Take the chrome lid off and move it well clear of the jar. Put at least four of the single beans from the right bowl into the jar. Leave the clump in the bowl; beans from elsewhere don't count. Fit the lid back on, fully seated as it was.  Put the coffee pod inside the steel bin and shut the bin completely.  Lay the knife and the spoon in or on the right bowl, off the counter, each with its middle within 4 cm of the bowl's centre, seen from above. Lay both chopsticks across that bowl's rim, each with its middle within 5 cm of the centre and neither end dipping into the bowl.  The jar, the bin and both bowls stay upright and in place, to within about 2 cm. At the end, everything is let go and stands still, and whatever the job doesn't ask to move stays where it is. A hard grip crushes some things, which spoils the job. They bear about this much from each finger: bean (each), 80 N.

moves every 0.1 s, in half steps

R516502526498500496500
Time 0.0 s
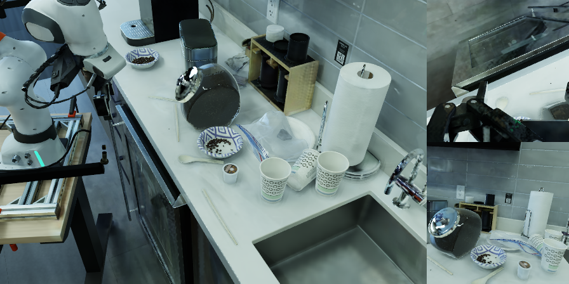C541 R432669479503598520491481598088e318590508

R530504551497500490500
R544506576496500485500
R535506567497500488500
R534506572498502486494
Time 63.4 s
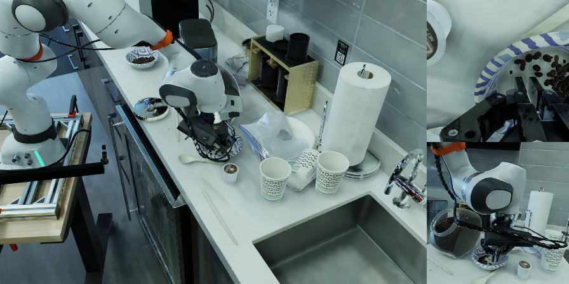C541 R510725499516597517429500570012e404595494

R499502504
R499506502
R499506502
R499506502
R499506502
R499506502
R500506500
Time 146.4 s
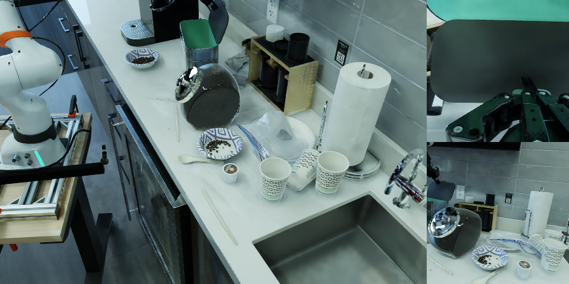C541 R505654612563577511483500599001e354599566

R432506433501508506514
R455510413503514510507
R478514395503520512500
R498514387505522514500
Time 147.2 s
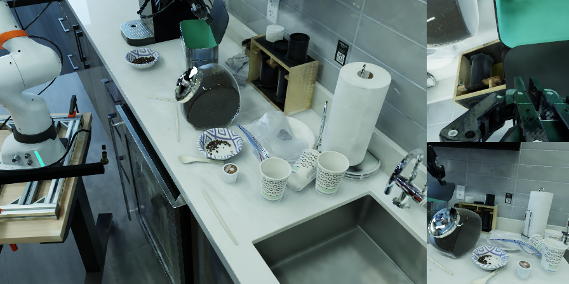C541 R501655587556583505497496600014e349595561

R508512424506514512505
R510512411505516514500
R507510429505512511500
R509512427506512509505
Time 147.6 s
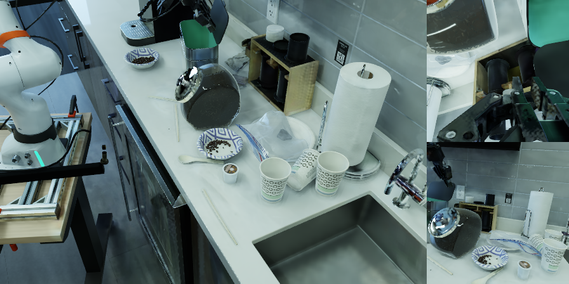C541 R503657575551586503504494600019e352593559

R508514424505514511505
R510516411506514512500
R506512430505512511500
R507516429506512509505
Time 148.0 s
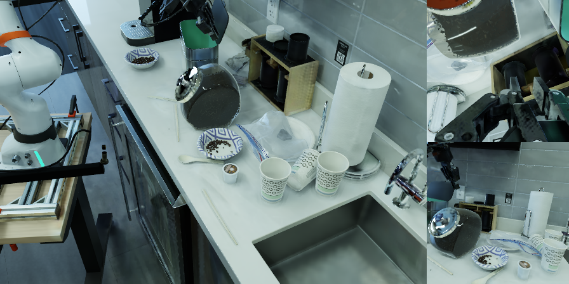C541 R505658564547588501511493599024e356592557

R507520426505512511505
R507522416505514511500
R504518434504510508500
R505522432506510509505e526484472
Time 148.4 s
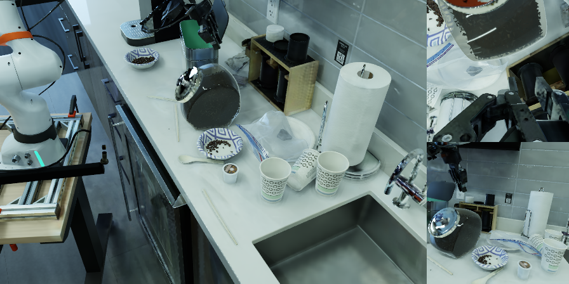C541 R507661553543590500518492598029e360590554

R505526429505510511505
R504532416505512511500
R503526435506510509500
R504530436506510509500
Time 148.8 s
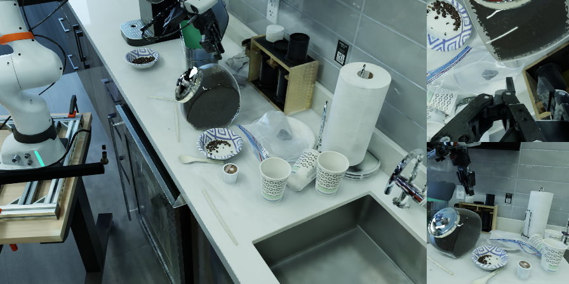C541 R508663543540592499523491597033e364589551

R503536435506510509500
R505542425505512511500
R504534444504508508500
R504536441503510510511
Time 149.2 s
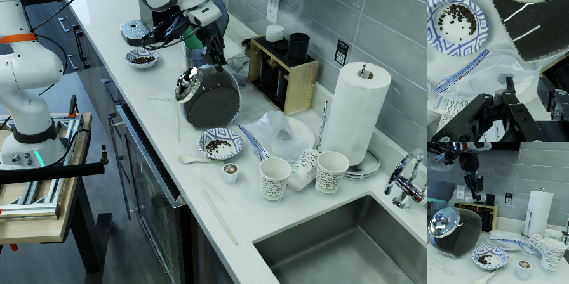C541 R509668531535594499529491595035e370587547

R503538438503510512511
R506542428504514515508
R506530448503512512500
R507528446506512512507e540492455
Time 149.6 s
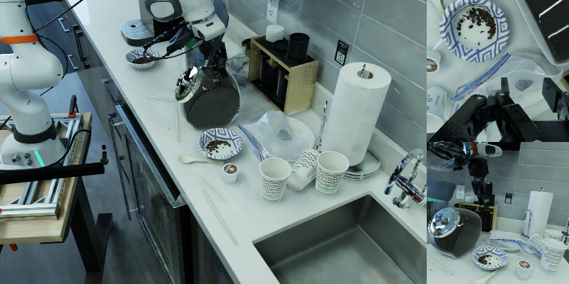C541 R510674520529596497534493594045e376587543

R508530444506514512507e542492452
R508536434507516515505
R505528452506514512500
R505530449506514512506
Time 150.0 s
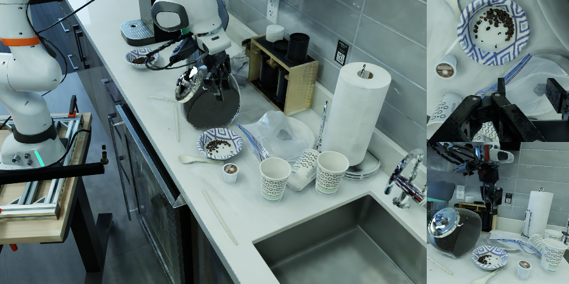C541 R511679510523597497539494592052e383586537

R506532448506516512506
R506540438505518514506
R505532452505514511500
R506534448502514511506
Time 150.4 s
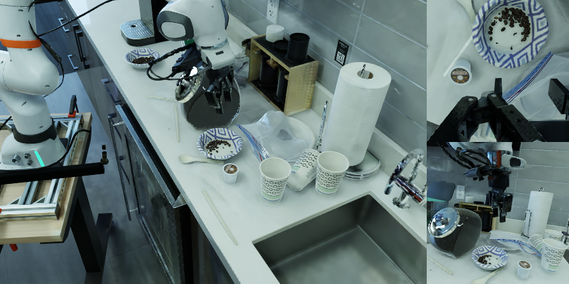C541 R511684500517599498545494589059e389588534

R507540443502514511506
R508550434502514514500
R509544450502512511500
R510548445500512510506
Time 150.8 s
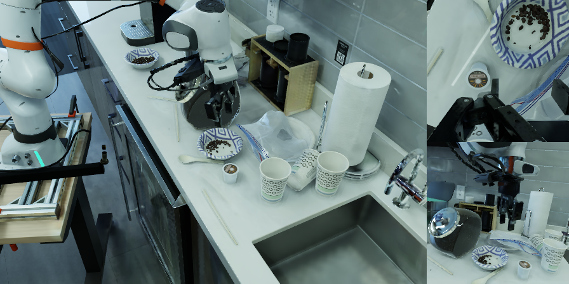C541 R511688492512599499550495587064e395590533

R514550443500512510506
R515554439501512513500
R515546449500508510500
R514544453501508508505
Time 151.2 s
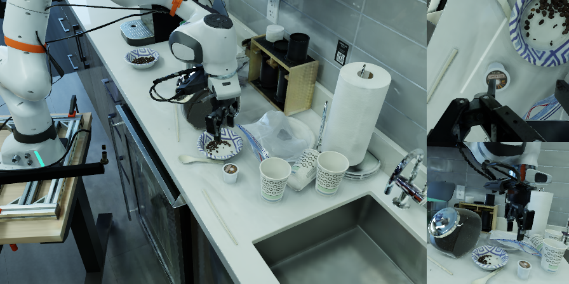C541 R511694482506600499554497584070e402595533

R516538465501506508505
R516534472502506507500e549544514
R516530475501506506500
R515528479500506503500
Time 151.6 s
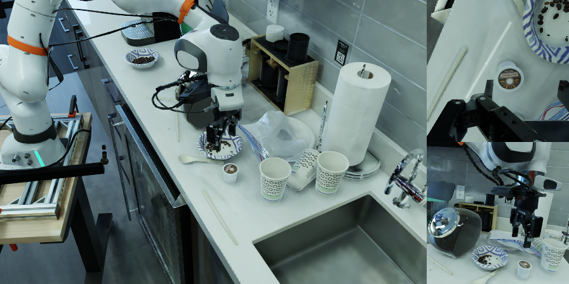C541 R511699476502600499557500582076e409599533

R515526483
R514524488502504501500
R513520489
R511518488503504502500
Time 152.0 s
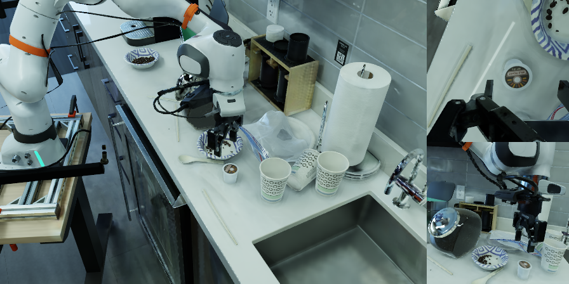C541 R511701473501600498558501581076e411601533

R511518488
R512514494
R513512499
R511510505
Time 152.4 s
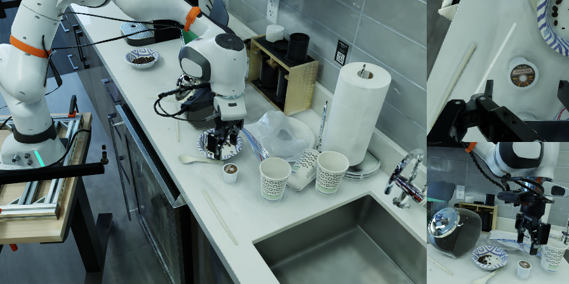C541 R511702471499600498559502581076e413603532

R511508508
R511508508
R509508504
R504506501
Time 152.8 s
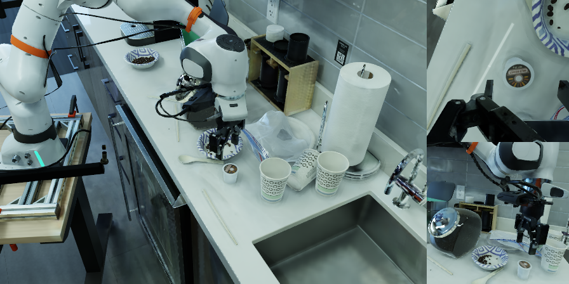C541 R512703472500600500559500581076e414603532

R501504498
hold
hold
R500496500
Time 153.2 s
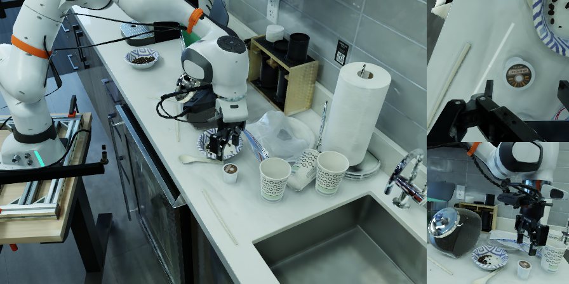C541 R513704472500600500559500581076e415605533

R500496500
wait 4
R504526498
R509550494
R513568492
R515568489
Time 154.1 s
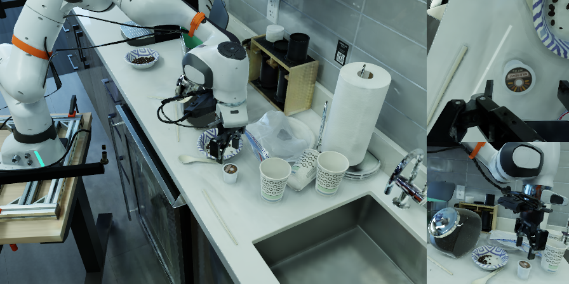C541 R513707472500600502559499580076e416606532

R517562487e534546515
R517552490e530542517
R516542492
R514534491494500498500
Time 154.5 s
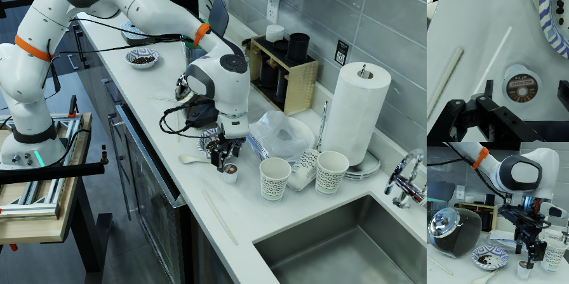C541 R514715472499600502559499580076e420611534

R513528489494500498500
R511524488
R511524491e513524512
R510524493e512524514
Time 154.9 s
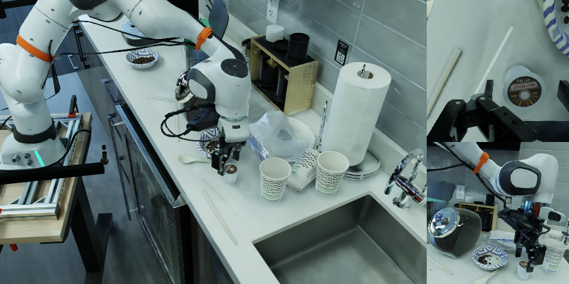C541 R514719472499600502559499580076e422613535

R509524491
R507518490494500498500
R507510490494500498500
R507504490494500498500
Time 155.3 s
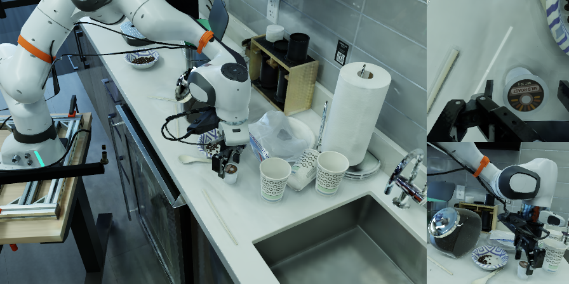C541 R514721472499600502559499580076e423615536

R507502490
R506502492
R506502492
R505504494
R504502495
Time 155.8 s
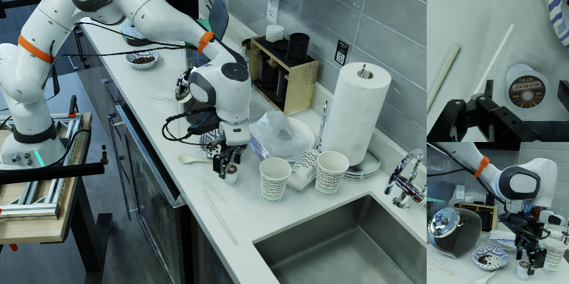C541 R515721471499600501559500580076e423616536

hold
hold
hold
hold
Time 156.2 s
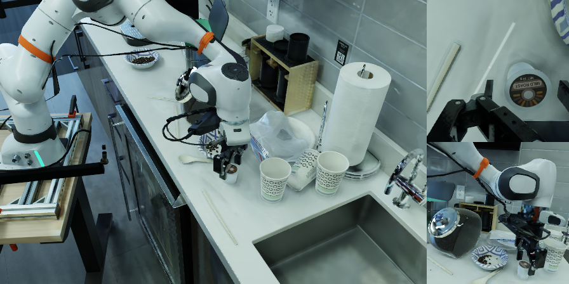C541 R515722470500600500559501581076e423616536

hold
hold
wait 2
R497502500500500500460
R497502500500500500460
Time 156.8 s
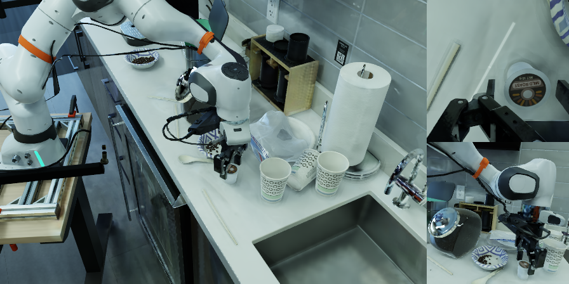C541 R515721470500600499559501581072e423616536

R497502500500500500460
R497502500500500500460
R497502500500500500460
R496502502500500500460
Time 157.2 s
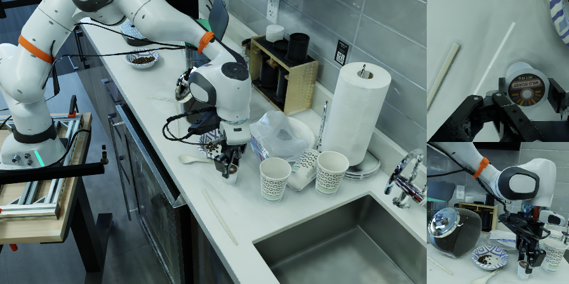C541 R515721470500600499559501581050e423616536

R496502502500500500460
R496502502500500500460
hold
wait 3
R496456505
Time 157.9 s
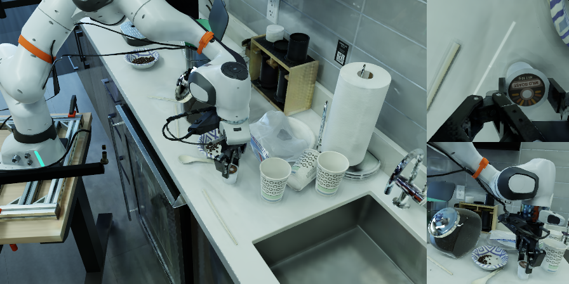C541 R515721470500600499559501581050e423616537

R497410508
R496370529501496498490
R493346554502492497490
R488348588503486492490
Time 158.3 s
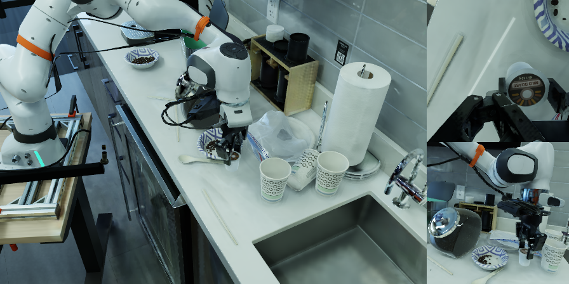C541 R517706473503600497556501583050e417611540

R480362609503482492490e402420533
R473380622501480491490e396426538
R471392625500478493490
R471398622499478492490
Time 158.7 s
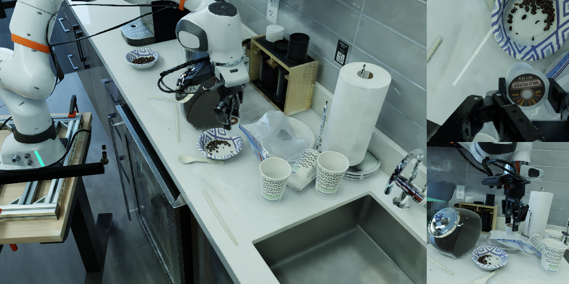C541 R516690489509600498548498588050e405602546

R473400616497478490490
R474402614497478488490
R476404614497478488490
R479420604497480488490
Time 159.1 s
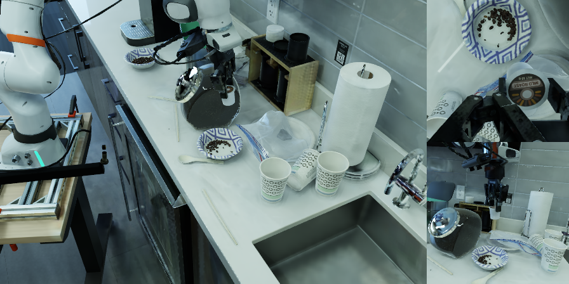C541 R513674511517599498534496594050e389595551

R481434590497484490490
R484444577496486492490
R489460546495492494490
R489462546495492494490
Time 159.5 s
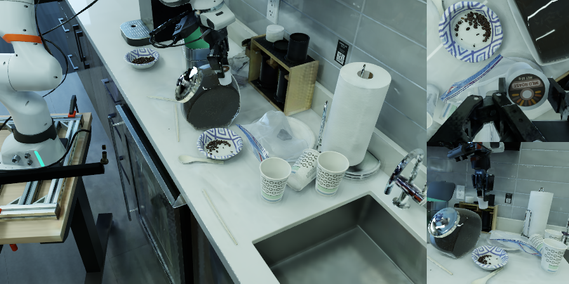C541 R510667525522598500526494596050e379593553

R488462551493490493490
R486458564493488493490
R490464552492492494490
R488468553491494496490
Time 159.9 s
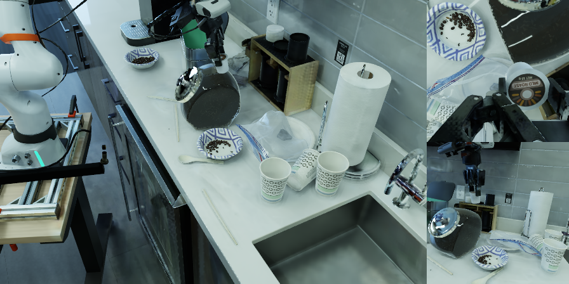C541 R508663536525597502519493598050e373592555

R486470557491498496490
R485468565491498499490
R486472549491500499490
R484474555491500499490
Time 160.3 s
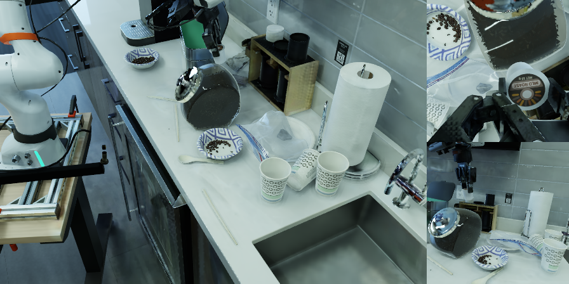C541 R506661546526596502515494599050e369592557

R483474561493500500490
R478472575493500500490
R482474559494502501490
R480474565493502500490
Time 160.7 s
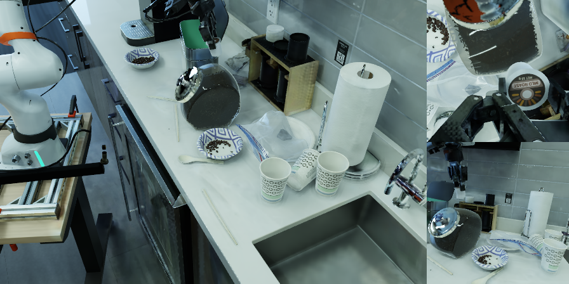C541 R503660556527596501513495599050e365594559

R479478569494502501490
R478478581494500501490
R483480564
R484484570
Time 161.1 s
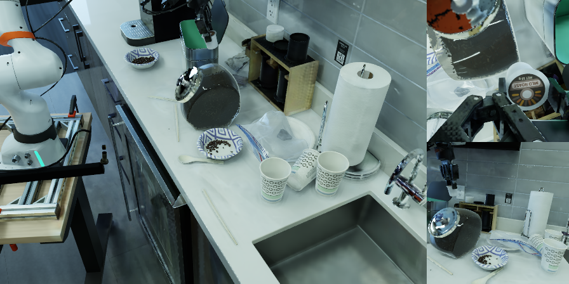C541 R500659567527596501511496599050e361595562

R483488574494500501490
R479492586
R485490568
R483492571494500501490
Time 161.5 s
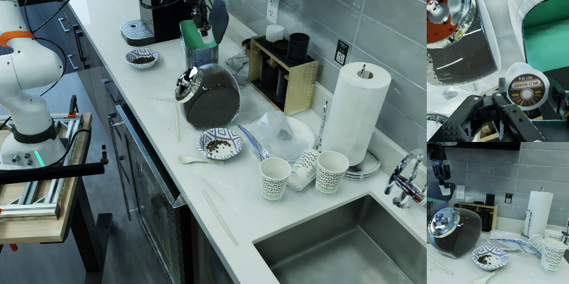C541 R496660578527596501509497600050e359597564

R482492576
R478494588494500501490
R485492571
R484492573494500501490e497516518
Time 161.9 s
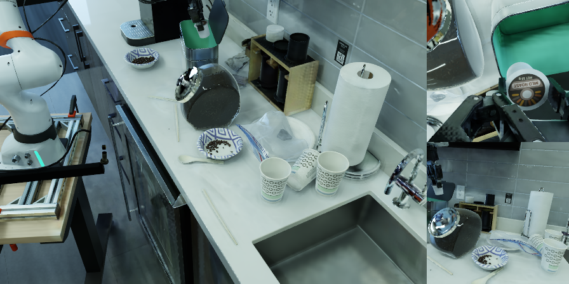C541 R493660589528596501506498600050e356599566

R484494577e499516519
R479494586496500502490
R485492568
R485504568494500501490
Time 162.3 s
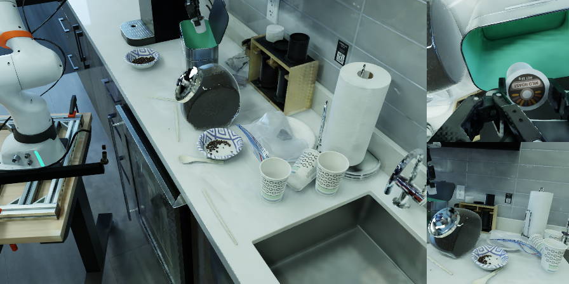C541 R490661600527596501504498600050e355600568

R485518568494500501490
R486524567
R495546548
R506562529494504498490
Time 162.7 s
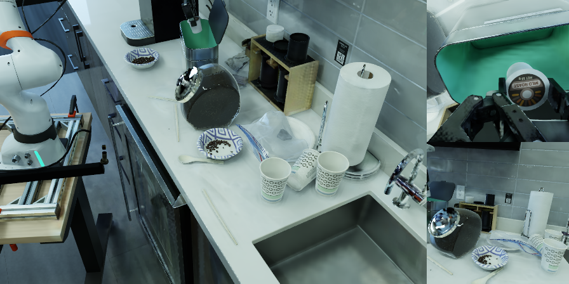C541 R486667609526597501502498600050e354602570

R513560512495504496490
R517572500497504508490
R517582497497504518490
R518566499499504519490
